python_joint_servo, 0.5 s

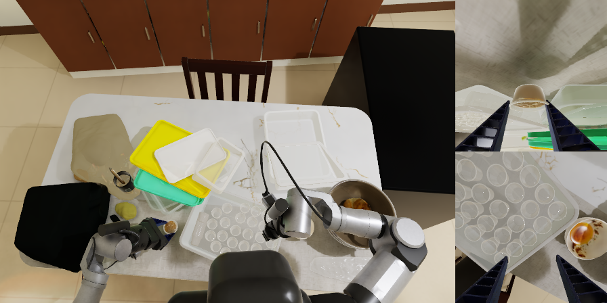R joints -60 -65 48 -132 -80 92 -36, 274 -157 149, 8 11 -99, 41 -91 -7, 67. L joints 3 50 0 -115 72 66 -49, 330 239 48, 31 -45 -84, 82 57 -1, 52. Camera 72 7 1215, 44 -1 -90, -6 -100 -2
right.servo_j([-1.046, -1.127, 0.831, -2.303, -1.394, 1.597, -0.628])
right.gripper.move(0.067)
left.servo_j([0.059, 0.877, 0.002, -2.007, 1.255, 1.155, -0.849])
left.gripper.move(0.052)

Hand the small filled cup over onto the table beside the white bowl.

right.servo_j([-1.102, -1.024, 0.912, -2.347, -1.292, 1.485, -1.126])
left.servo_j([-0.134, 0.912, -0.043, -2.253, 1.300, 1.374, -1.039])
left.gripper.move(0.048)
